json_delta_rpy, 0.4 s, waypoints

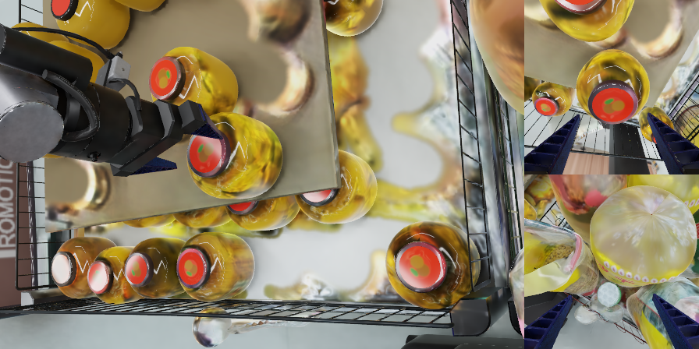R 248 -508 1103, 49 28 -82, 51 -86 1, 103. L 408 224 996, -1 1 -100, 34 -94 -1, 89. Camera 272 -239 1547, 13 53 -84, -5 -84 -54

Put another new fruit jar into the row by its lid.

{"left": {"position": {"x": 0.8, "y": 0.4, "z": -21.8}, "grip": 0.87}}
